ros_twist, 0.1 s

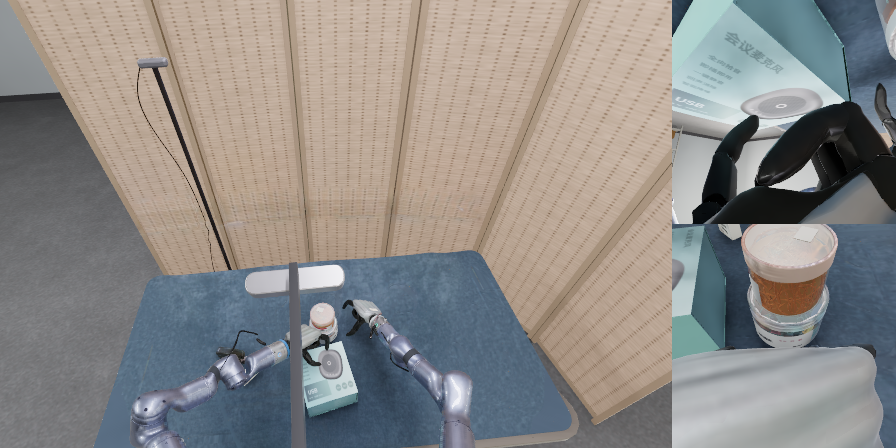R 580 -68 66, -5 78 -62, 100 6 0, 99, tips -17 70 141, -22 153 145, -31 82 98, -43 82 79, -60 84 69. L 431 23 121, -31 -64 -70, 90 -44 0, 48, tips 1 83 131, 14 121 155, 20 80 97, 33 81 78, 48 86 68. Camera -64 -26 1221, 71 -1 -71, -4 -100 -2

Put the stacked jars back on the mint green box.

right_twist: {linear: {x: 0.000, y: 0.000, z: 0.000}, angular: {x: 0.00, y: 0.00, z: 0.00}}
right_gripper: {position: 0.103}
right_thumb: {thumb_x: 0.000, thumb_y: 0.000, thumb_z: 0.000}
right_index: {index_x: 0.000, index_y: 0.000, index_z: 0.000}
right_middle: {middle_x: 0.000, middle_y: 0.000, middle_z: 0.000}
right_ring: {ring_x: 0.000, ring_y: 0.000, ring_z: 0.000}
right_little: {little_x: 0.000, little_y: 0.000, little_z: 0.000}
left_twist: {linear: {x: 0.114, y: 0.108, z: 0.019}, angular: {x: -0.13, y: 0.08, z: 0.47}}
left_gripper: {position: 0.066}
left_thumb: {thumb_x: 0.002, thumb_y: -0.019, thumb_z: 0.023}
left_index: {index_x: -0.007, index_y: 0.034, index_z: 0.005}
left_middle: {middle_x: 0.000, middle_y: 0.000, middle_z: 0.000}
left_ring: {ring_x: 0.000, ring_y: 0.000, ring_z: 0.000}
left_little: {little_x: 0.000, little_y: 0.000, little_z: 0.000}
